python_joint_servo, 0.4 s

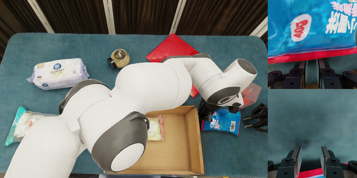R joints -14 27 -30 -129 33 124 -18, 333 -520 31, -11 44 -89, -98 8 16, 25. L joints -32 55 -30 -79 18 112 -13, 354 -303 31, -28 15 -95, -95 8 29, 13. Camera 160 -12 849, 35 1 -94, 5 -100 0
right.servo_j([-0.242, 0.475, -0.525, -2.246, 0.575, 2.156, -0.309])
right.gripper.move(0.025)
left.servo_j([-0.561, 0.968, -0.531, -1.382, 0.316, 1.958, -0.230])
left.gripper.move(0.013)

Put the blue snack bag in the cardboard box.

right.servo_j([-0.229, 0.459, -0.521, -2.267, 0.576, 2.167, -0.298])
left.servo_j([-0.543, 0.966, -0.544, -1.401, 0.290, 2.010, -0.218])
